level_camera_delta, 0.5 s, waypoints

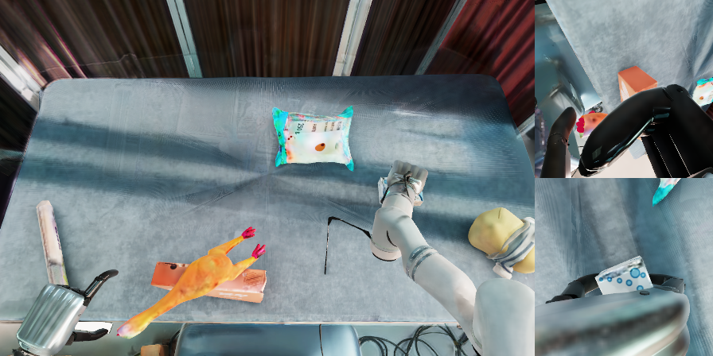R 288 814 388, -16 99 4, 45 4 89, 60, tips 1 88 126, -8 138 145, -16 79 91, -33 80 77, -49 79 65. L -334 712 103, 51 80 33, 17 -47 87, 104, tips -9 66 144, -5 158 149, 11 78 90, 26 80 78, 42 87 67. Camera 863, -2 88 47, 100 3 0

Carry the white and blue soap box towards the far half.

R490512519500496501455t500499501
